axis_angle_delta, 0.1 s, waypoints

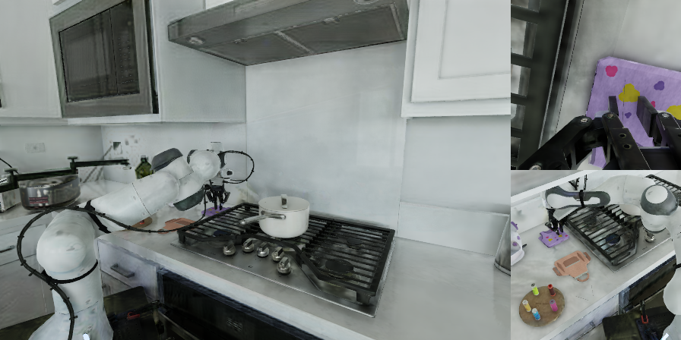R 410 -618 39, -1 -1 -100, 79 61 -2, 23. Camera -811 -56 465, 82 -54 -17, -55 -84 -1

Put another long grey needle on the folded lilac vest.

position: -1.0 4.1 2.4; rotation: 0.11 -0.13 -0.99 5.1; gripper: 2.3
